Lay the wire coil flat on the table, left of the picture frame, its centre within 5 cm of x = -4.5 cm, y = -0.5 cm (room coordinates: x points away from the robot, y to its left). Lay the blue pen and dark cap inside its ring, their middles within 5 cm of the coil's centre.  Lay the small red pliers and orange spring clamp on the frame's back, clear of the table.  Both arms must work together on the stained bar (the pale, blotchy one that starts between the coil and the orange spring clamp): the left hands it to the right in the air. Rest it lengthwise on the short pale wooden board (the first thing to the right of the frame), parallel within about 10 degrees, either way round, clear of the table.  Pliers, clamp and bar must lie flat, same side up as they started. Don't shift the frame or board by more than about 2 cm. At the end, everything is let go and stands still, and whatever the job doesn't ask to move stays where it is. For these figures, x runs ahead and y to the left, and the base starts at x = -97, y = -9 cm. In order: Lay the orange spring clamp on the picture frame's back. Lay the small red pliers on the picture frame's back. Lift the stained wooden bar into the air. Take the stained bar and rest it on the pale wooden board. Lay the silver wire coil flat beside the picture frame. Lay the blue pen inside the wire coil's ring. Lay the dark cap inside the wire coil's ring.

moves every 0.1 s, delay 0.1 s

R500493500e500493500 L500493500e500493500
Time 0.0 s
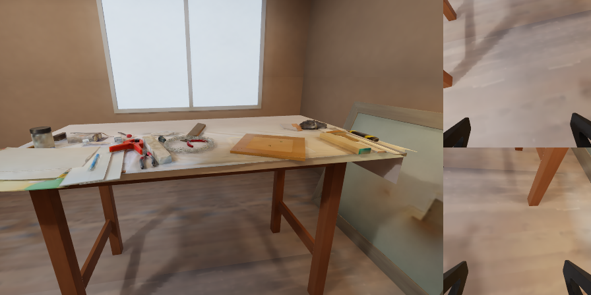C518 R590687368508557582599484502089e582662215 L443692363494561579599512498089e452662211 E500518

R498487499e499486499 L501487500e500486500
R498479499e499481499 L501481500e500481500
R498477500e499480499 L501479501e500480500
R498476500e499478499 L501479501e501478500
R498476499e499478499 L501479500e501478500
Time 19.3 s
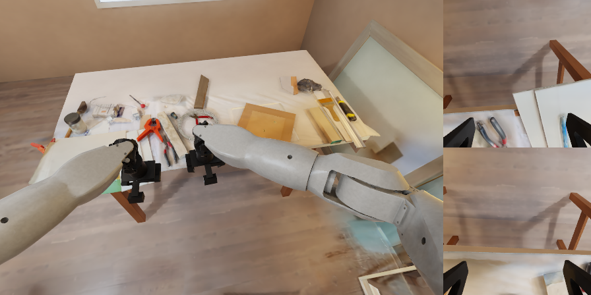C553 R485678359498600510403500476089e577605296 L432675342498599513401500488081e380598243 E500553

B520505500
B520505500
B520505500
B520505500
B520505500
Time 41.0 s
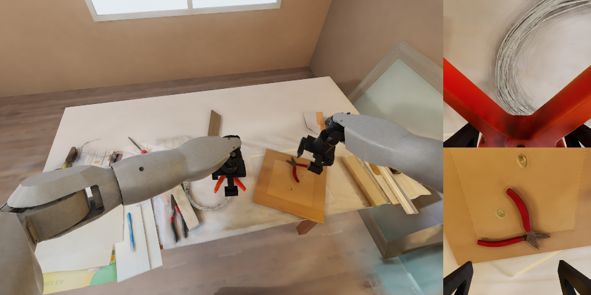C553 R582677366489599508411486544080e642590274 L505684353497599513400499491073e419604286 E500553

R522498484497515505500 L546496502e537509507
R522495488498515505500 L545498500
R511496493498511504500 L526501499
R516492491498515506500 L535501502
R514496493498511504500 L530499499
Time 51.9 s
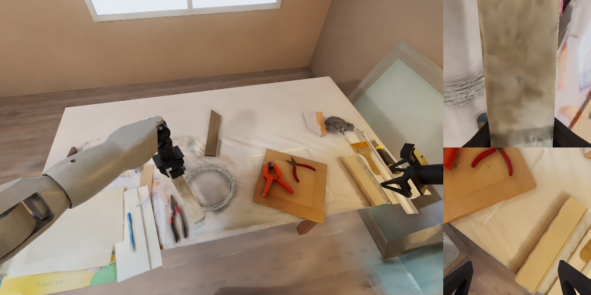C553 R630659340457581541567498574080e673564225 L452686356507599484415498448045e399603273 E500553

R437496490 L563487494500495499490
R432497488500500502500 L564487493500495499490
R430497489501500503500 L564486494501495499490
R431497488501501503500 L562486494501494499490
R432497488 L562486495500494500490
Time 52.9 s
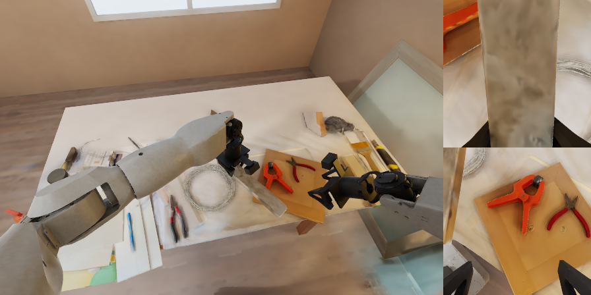C553 R569656331457578546571498570080e666581233 L510674352512598487426500432045e424609285 E500553

R423500482500500503500 L491501503e494491503
R424504487500500504500 L494500502e494490504
R432510495500500503500 L497496504
R458509498e475531514 L500498501
R479505499e487514507
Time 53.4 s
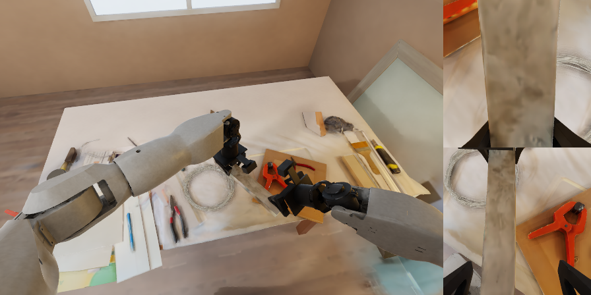C553 R538658326455576548572499569080e654602241 L506674353511598487427499432045e422607286 E500553

R497500500 L500501498
R505499503
R503499502
L501497501
L501498500
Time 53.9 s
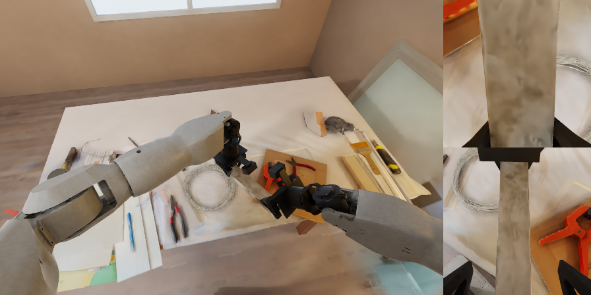C553 R535660325455576547572500569080e651606242 L507675353511598486427499432045e422607286 E500553

L500499500
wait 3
R497510503
R494521506
R490527507
R486526506
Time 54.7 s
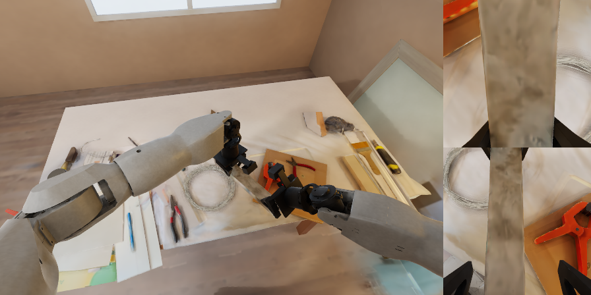C553 R536666327457577547573499568080e649607243 L507675353511598487427499432045e422607286 E500553

R490518506
R494513505e495502507 Le497492503
R496505502e498498506 Le497492504
R499499503 L499495503
R499493505501499501460 L499497501
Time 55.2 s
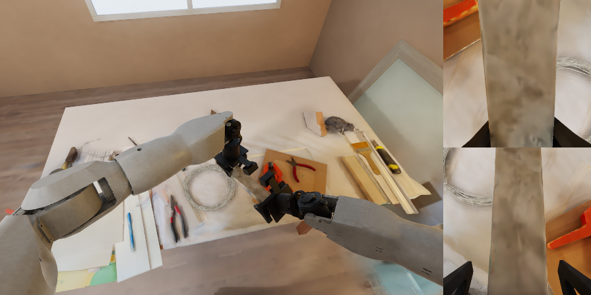C553 R532675327456577546572500569080e645611245 L507675353512598487427499432045e422606287 E500553

R499494503501499501460 L499500499
R499496502501500500460
R499497501500500500460
R499498500500500501460
R500497501501500500460
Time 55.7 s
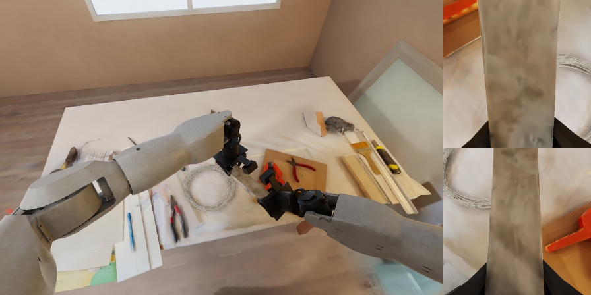C553 R532674328455577546572500569045e645611246 L507675353511598487427499432045e422606287 E500553

R500497501501500500460
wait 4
L501498500500500500530
L500499500500500500530
L500499500500500500526
L499499500500500501507
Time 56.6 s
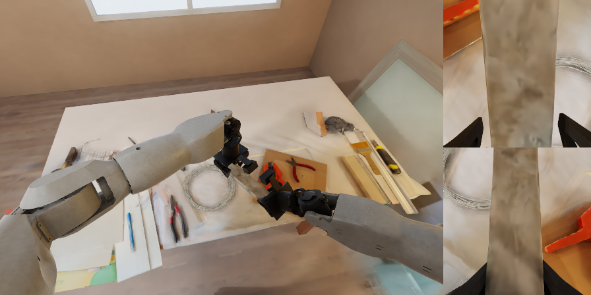C553 R532674328455577546572500569045e645611246 L507674353512598487427499432070e422605287 E500553

hold
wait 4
L497488504
L493477508
L483470497
L473466487
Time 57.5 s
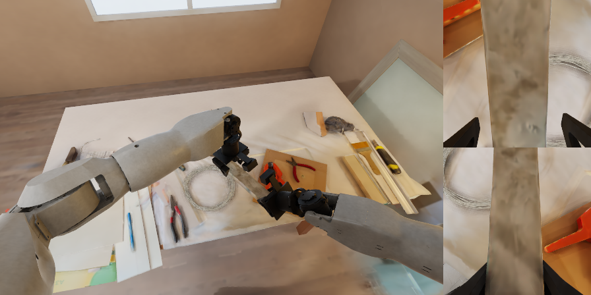C553 R532674328456577546572500569045e646610245 L506670353511598487427499432073e420604287 E500553

R511499506 L463486469501495501477
R523499513 L459505459502490503477e449493471
R545499520500502499490 L459524458501483505488e456499468
R561499526501505498490 L462531463501478507500
R570500520501509498490 L468530474503476507500
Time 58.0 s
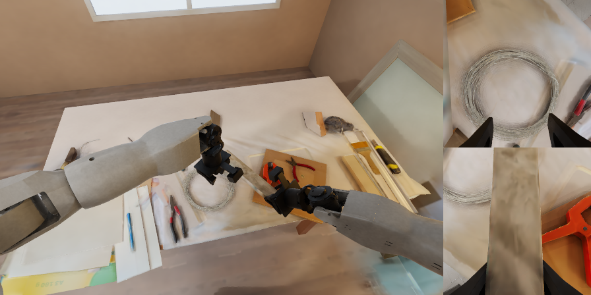C553 R541675332454576546572501569045e650606244 L490667339508599492441498419049e401601277 E500553

R571502511500512499490 L473528476503477506500
R569504503499512500490 L476534478503479505500
R568509497498512499490 L476542480503480506500
R569508498499513499490 L485529484500489504500
R569505501500513499490e515478476 L494512491499497501500
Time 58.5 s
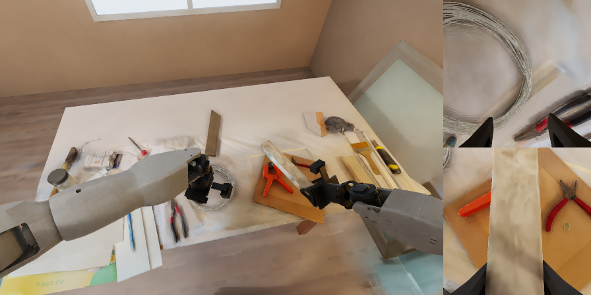C553 R574676338464576554584501554045e661592235 L479683329500600500476500403049e394606266 E500553

R570505502499513499490e513479478
R571506501499513500490 L501495503
R570510496498513499490 L500497502e502504497
R571508497499513499490 Le502505495
R569504501500513499490 L501500498
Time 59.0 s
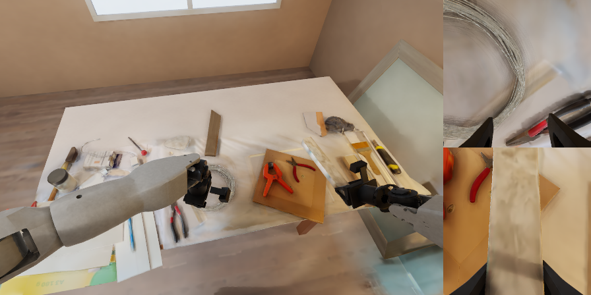C553 R607679340478576561594500534045e667582226 L478684329499600501477501403049e394608263 E500553

R568503502500512499490 L500501496
R542500503500507499490
R517499501 L500498501
R500498500
R495499500
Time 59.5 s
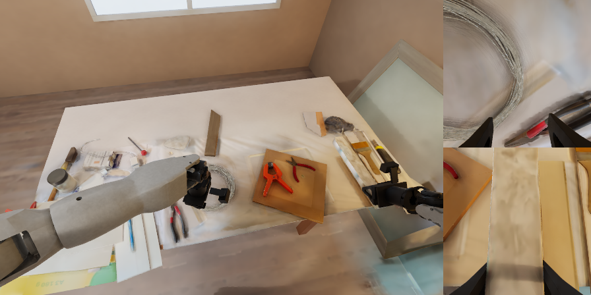C553 R629680341488576563598498522045e670576224 L478686328499600500477500403049e394609263 E500553

R498498500 L500498501
L500498501
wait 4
L500498501
hold
hold
R511502503 L502508500
R522506505 L504518500
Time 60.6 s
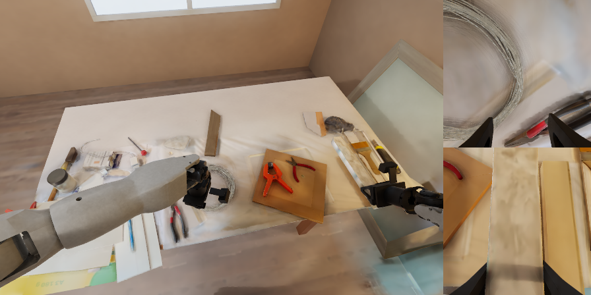C553 R628680341486576563598500522045e670577224 L477686328499600500477500403049e395609262 E500553

R542511508 L505530499
R553513511 L505537499
R544520510 L504532497
R530527507 L502524496
R509525504 L501515499
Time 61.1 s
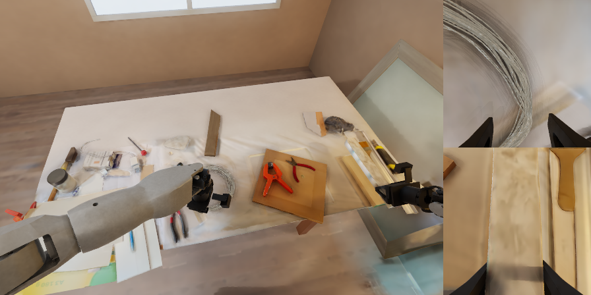C553 R648687345488576563598498521045e669579225 L479699328499600500477500403049e399615261 E500553

R497520501 L500511501e506508495
R496513500 L500506501e504506495
R501507503 L501502498
R505502502 L501500498499501500460
R504500501 L500499499499501500460
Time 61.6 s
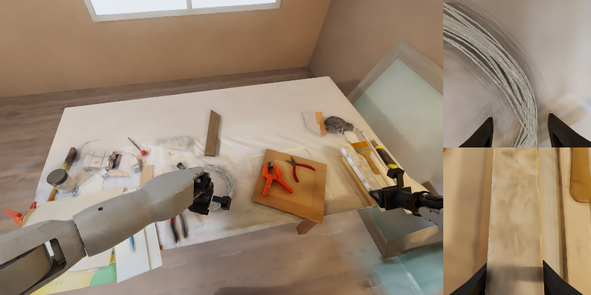C553 R646696345486576563598500522045e666586226 L479703329500600501477501403042e401618260 E500553

R502499501 L501499499500500500466
R502498501 L500500500500500500486
R502498501 L500499500500500500493
R501498501 L500498501500500500493
L500499500500500500493
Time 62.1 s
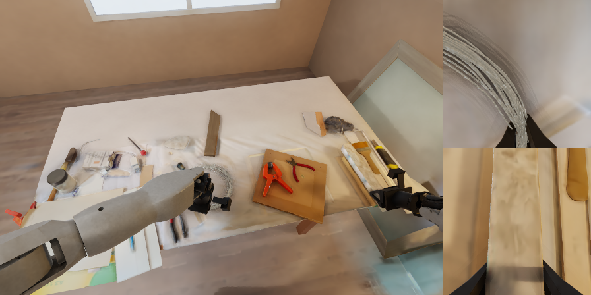C553 R647696345486576563598500522045e666586226 L479703328500600500476499403008e401618260 E500553

R501498501500501500527
R501498501500501500527
R500499500500500500523
R500500498499500500506
R500501497
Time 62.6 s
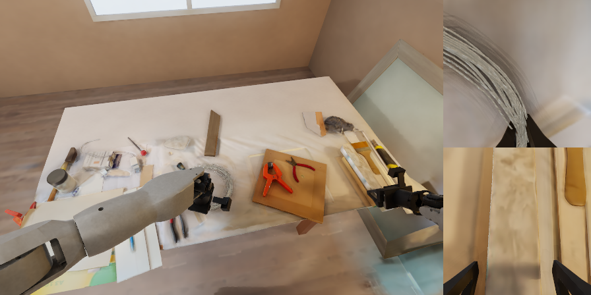C553 R647695346486576564598500522069e666586226 L479703328500600500476499403008e401617260 E500553

R500501498
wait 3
R501489495 L500489500
R502479491 L500480500
R500462487500499500500 L500465501
R500453483499498499500 L498454503
R480458489495492498500 L497465508
